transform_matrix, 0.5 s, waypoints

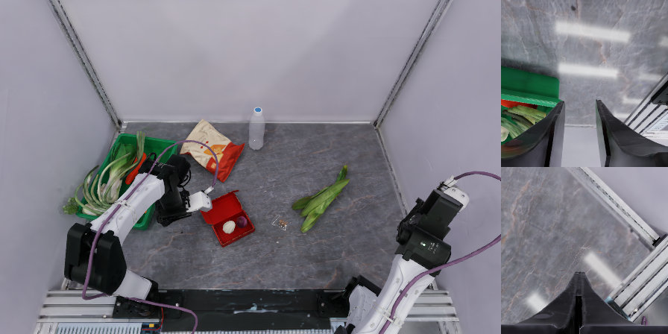R 146 -427 264, 55 -54 -64, -70 -72 0, 0. L 225 259 124, -3 -2 -100, -97 -23 4, 26. Camera -160 16 981, 56 -2 -83, 0 -100 2
right matrix: 0.461 -0.697 0.550 0.146 -0.444 -0.717 -0.537 -0.427 0.768 0.003 -0.640 0.264; gripper: 0.000
left matrix: 0.234 -0.972 -0.034 0.225 -0.972 -0.234 -0.017 0.259 0.009 0.037 -0.999 0.124; gripper: 0.026

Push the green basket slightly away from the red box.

right matrix: 0.466 -0.687 0.557 0.146 -0.442 -0.726 -0.527 -0.427 0.766 0.000 -0.642 0.263
left matrix: 0.130 -0.991 -0.009 0.221 -0.992 -0.130 0.003 0.335 -0.004 0.008 -1.000 0.119; gripper: 0.015
